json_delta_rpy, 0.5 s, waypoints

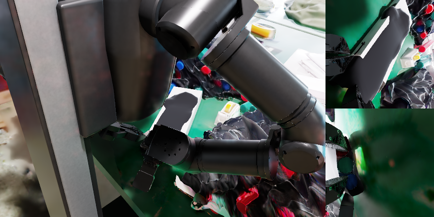R 137 0 26, 52 51 -69, -46 84 28, 50. L 133 91 24, 78 -30 -55, -35 -94 1, 1. Camera -402 -561 716, 57 59 -57, 72 -70 0

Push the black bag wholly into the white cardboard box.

{"right": {"position": {"x": -13.2, "y": -6.1, "z": -1.1}, "rotation": {"roll": 0.0, "pitch": -0.7, "yaw": 0.3}, "grip": 0.50}, "left": {"grip": 0.00}}
